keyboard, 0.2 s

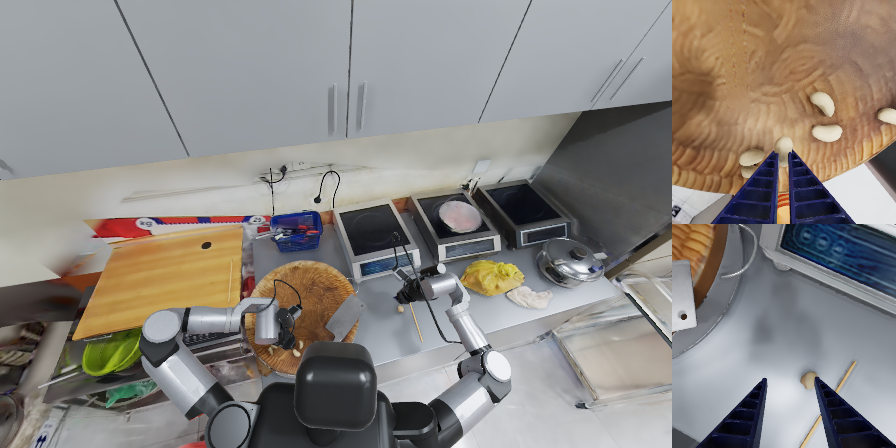R 276 1063 530, -34 86 37, 74 1 68, 45. L -181 1067 331, 8 99 11, 83 0 -56, 10. Camera 1239, 1 75 66, 100 -1 0

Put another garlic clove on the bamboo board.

R> a1 L> r1 w1 x10
